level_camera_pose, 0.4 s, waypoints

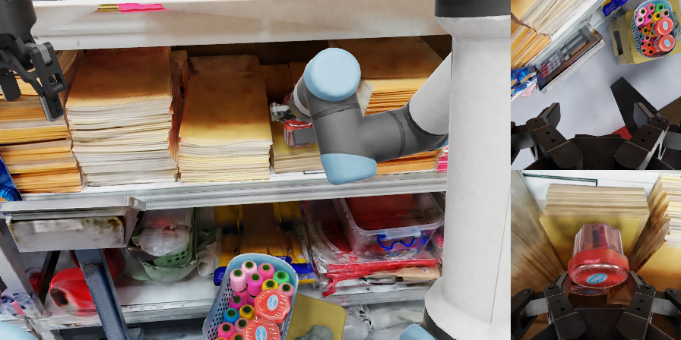R 92 499 764, -7 70 71, -99 6 -15, 64. L -297 310 500, -1 100 -1, 83 0 -55, 85. Camera 625, 0 65 76, 100 0 0
R523625441493570571401506485064 L426577375499600499583500445085

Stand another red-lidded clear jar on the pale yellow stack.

R523626441493571570401505485085
